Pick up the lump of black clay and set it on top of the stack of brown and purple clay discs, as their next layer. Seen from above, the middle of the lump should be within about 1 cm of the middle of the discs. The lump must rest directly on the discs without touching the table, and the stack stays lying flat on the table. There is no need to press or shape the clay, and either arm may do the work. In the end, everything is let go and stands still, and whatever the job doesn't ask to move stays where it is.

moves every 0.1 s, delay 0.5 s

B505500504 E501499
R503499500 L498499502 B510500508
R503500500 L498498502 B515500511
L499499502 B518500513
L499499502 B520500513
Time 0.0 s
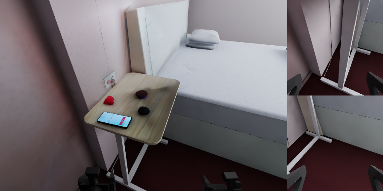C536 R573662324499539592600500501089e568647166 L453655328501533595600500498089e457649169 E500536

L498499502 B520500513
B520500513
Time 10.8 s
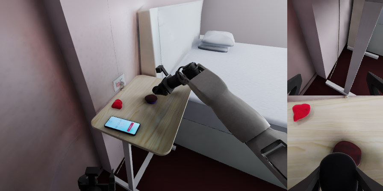C535 R516606411436568535548500588043e600602301 L456654329500533595600500500089e462648169 E500536

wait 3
R496502507
R492505514
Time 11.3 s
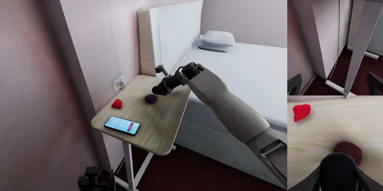C535 R516606411436568535548500588043e600602302 L456654329500533595600500500089e462648169 E500536

R487510520
R484508522
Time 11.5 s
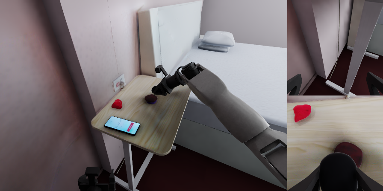C535 R515606411436568535548500588043e600602302 L456654329500533595600500500089e462648169 E500536

R487512519
R489517515
R494520509
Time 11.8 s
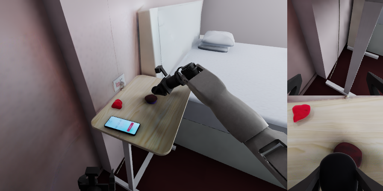C535 R515608412436568535548500588043e599602302 L456654329500533595600500500089e462648169 E500536

R497520505
R500515502e500500500
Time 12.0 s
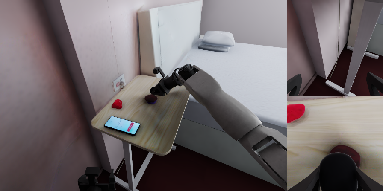C535 R513610416436568535548500588043e595601304 L456654329500533595600500500089e462648169 E500536

R500511500e501499500
R501508499
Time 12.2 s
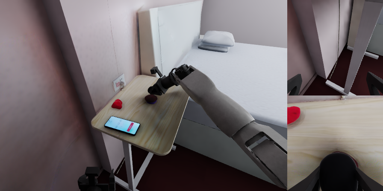C535 R510613420435568535547500588043e591600306 L456654329500533595600500500089e462648169 E500536

R502506501
R503505501
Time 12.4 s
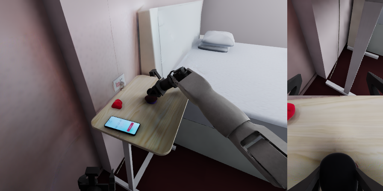C535 R509617422436569534547500588043e588600306 L456654329500533595600500500089e462648169 E500536

R502504501
R502503501
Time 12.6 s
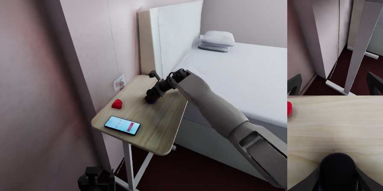C535 R508619422436568534547500588043e588600306 L456654329500533595600500500089e462648169 E500536

R502503501
R502502500
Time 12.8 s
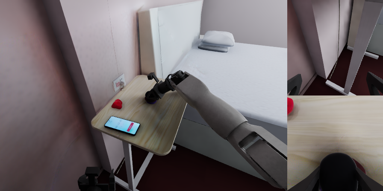C535 R507621421436569534546500589043e588601306 L456654329500533595600500500089e462648169 E500536

R502502500
R502502501
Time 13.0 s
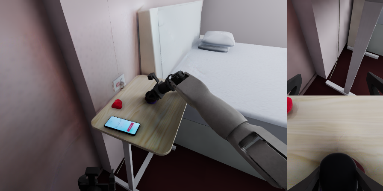C535 R507621421436569534546500589043e588601306 L456654329500533595600500500089e462648169 E500536

hold
hold
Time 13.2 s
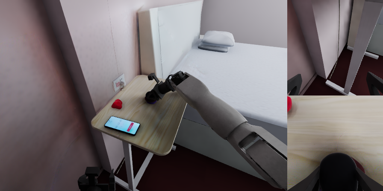C535 R507622421436569534547500588043e588601306 L456654329500533595600500500089e462648169 E500536

R501499500500500500528
R500499500500500500528
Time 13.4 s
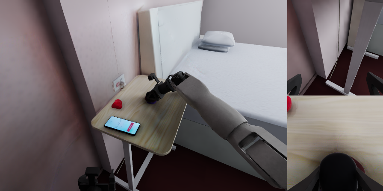C535 R508622421436569534547500588043e588601306 L456654329500533595600500500089e462648169 E500536

R500500500499500500519
hold
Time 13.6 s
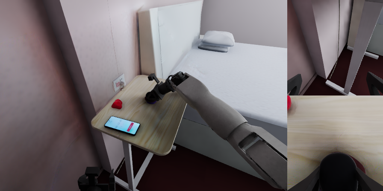C535 R508623421436569534547500588043e588601305 L456654329500533595600500500089e462648169 E500536

hold
hold
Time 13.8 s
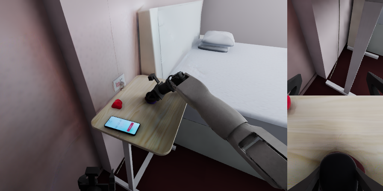C535 R508623421436569534547500588047e588601305 L456654329500533595600500500089e462648169 E500536

hold
R505489497500500499521
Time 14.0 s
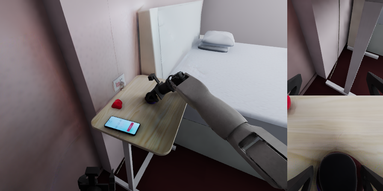C535 R508623421436569534547500588068e588601305 L456654329500533595600500500089e462648169 E500536

R511478494500500500521
R518465491501500500513
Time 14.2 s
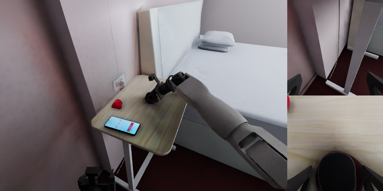C535 R508623422436569534547500588069e588601305 L456654329500533595600500500089e462648169 E500536

R526458492
R530458490
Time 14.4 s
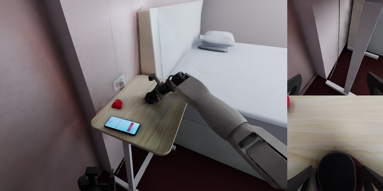C535 R508623422436569534547500588069e588601305 L456654329500533595600500500089e462648169 E500536

R529460489
R525468490
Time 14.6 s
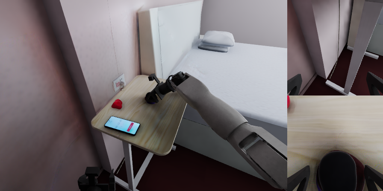C535 R508622420436569533547501588082e589601305 L456654329500533595600500500089e462648169 E500536

R521474491
R512485495
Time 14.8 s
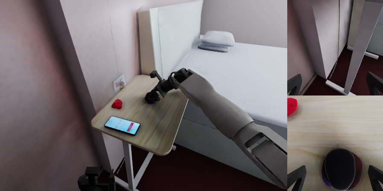C535 R512615418436569533547500588089e593600305 L456654329500533595600500500089e462648169 E500536

R505494498e508494500
Re504495501
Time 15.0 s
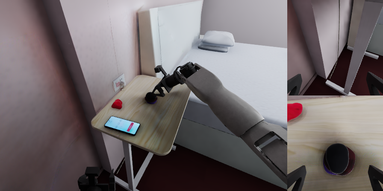C535 R517607416436569534547500588089e599598304 L456654329500533595600500500089e462648169 E500536

hold
hold
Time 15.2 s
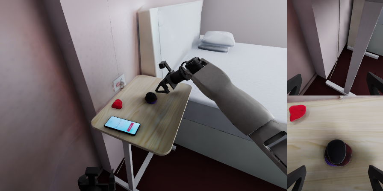C535 R521601415436569534547500588089e603596304 L456654329500533595600500500089e462648169 E500536

hold
hold
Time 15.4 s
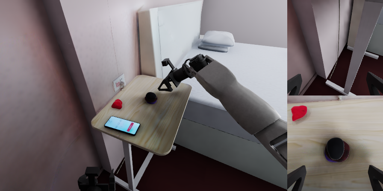C535 R524598414436569535547500588089e606595303 L456654329500533595600500500089e462648169 E500536

hold
hold
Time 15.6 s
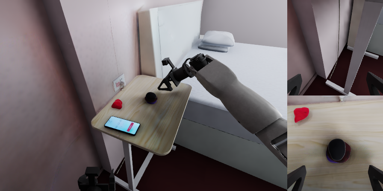C535 R523597413435568534547501588089e606594304 L456654329500533595600500500089e462648169 E500536

hold
hold
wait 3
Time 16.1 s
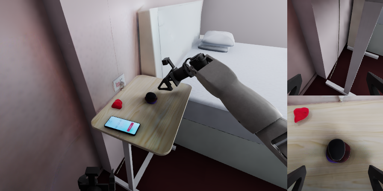C535 R523597413435568534547500588089e606594304 L456654329500533595600500500089e462648169 E500536

hold
hold
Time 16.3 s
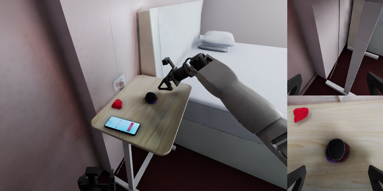C535 R523597414436568534547500588089e606594304 L456654329500533595600500500089e462648169 E500536

hold
hold
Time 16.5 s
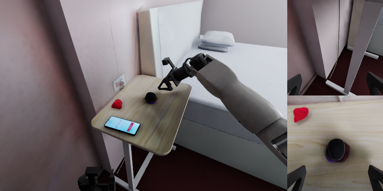C535 R523597414436568534547500588089e606594304 L456654329500533595600500500089e462648169 E500536

done
